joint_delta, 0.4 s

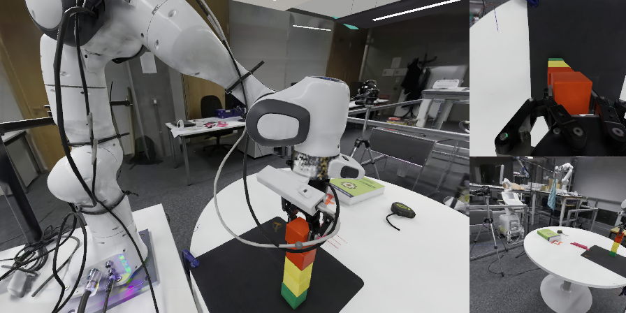R joints -11 6 -29 -126 4 129 -47, 414 -338 231, -3 1 -100, -7 100 2, 51. Camera 113 -578 575, 43 82 -37, 88 -48 -3

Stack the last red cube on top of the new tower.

R499505500494508524490536
